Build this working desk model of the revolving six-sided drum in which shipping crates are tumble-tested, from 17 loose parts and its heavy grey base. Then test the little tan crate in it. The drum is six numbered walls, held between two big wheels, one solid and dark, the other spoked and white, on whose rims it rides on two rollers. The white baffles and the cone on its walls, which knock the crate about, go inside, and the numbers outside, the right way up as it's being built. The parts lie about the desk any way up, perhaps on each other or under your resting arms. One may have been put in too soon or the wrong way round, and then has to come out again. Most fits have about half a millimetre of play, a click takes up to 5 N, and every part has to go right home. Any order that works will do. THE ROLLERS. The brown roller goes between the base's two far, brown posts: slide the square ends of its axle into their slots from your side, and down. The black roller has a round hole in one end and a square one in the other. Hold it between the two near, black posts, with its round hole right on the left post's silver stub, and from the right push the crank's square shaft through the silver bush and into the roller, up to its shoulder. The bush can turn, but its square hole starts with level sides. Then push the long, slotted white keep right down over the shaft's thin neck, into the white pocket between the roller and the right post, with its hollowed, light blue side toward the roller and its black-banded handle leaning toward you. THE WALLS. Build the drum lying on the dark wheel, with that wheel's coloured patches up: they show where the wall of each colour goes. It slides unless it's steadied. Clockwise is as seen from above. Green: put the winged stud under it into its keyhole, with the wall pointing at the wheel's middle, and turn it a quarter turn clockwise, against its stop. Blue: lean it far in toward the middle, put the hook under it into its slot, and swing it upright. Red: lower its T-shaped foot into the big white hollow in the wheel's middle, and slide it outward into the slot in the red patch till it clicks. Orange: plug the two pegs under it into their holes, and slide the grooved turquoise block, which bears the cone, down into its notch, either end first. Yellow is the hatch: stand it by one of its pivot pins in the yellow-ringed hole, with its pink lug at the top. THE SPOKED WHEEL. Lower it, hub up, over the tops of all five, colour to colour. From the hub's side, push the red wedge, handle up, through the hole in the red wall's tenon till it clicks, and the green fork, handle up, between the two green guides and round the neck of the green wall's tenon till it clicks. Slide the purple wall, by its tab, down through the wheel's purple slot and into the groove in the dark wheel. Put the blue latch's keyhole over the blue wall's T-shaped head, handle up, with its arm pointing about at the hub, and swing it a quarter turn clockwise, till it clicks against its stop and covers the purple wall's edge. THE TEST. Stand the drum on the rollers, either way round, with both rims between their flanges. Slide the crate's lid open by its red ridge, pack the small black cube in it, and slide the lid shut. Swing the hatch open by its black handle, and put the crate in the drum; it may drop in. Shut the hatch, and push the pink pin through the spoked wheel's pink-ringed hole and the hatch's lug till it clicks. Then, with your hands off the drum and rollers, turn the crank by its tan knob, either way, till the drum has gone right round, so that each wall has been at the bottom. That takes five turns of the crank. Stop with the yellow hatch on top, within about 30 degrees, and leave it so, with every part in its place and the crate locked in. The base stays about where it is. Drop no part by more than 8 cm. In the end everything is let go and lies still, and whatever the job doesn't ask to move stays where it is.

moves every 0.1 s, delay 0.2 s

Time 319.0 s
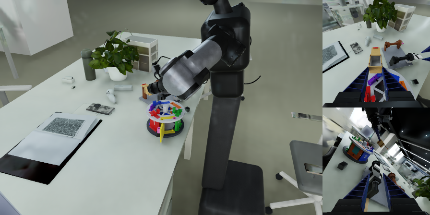C533 R530679592429500429447435554041e618633607 L487657541458548576587500549040e511589430

L503511544502513502490
L500507526501507501490
L499504511500503501490
L499501503
hold
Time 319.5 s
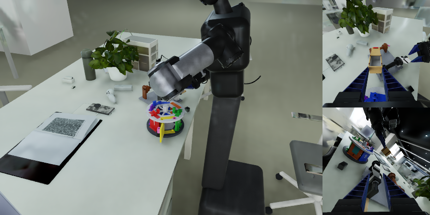C533 R530679592429500429447435554041e618632607 L491661561474544586596500529040e502597442

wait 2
R501483498501494500500
R501467495502488501500
R502465490506477504500
R505472485508469505500
R502484485510467506500
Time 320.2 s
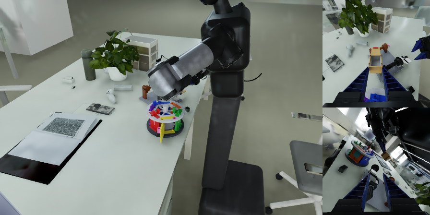C533 R531670590443502418439432541041e616630614 L491661561474545586596500529040e501597443

R503494484511466507500
R504498485512467507500
R503498486514468507500
R503499486515469508500e456482527
R503498485516469510500e457479525
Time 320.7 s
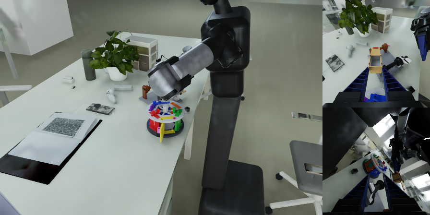C533 R534666582497518402438422488041e596626630 L491661561474545586596500529040e501597443

R506499485518470510500
R505498485518470512500
R504500486519472514500
R503501485519473515500e466478511
R504503485519474516500e468475511
